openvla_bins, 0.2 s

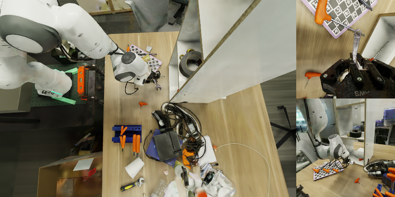R 49 -124 899, 41 20 89, 86 -40 -30, 15. Camera 947, 0 -21 -98

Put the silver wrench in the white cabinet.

161 107 134 133 147 113 1
